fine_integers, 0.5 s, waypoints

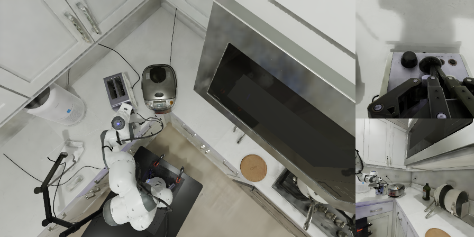R 346 446 97, 27 35 -90, -79 61 0, 0. Camera 250 -32 1289, 20 12 -97, 51 -86 0
34643,44559,9681,-12022,24423,2769,27

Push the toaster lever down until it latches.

33563,37603,13652,-11237,25119,2612,36
